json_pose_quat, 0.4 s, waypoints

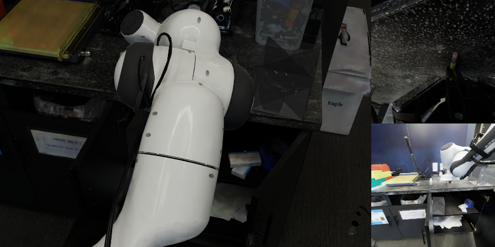R 814 163 397, 52 -26 -82, 30 95 -11, 6. Camera -192 -103 1228, 68 18 -71, 26 -97 0
{"arm": {"position": [0.814, 0.163, 0.397], "rotation": [0.288, 0.132, 0.944, -0.096], "gripper": 0.006}}

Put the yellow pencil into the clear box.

{"arm": {"position": [0.816, 0.131, 0.503], "rotation": [0.223, 0.307, 0.925, 0.017], "gripper": 0.000}}
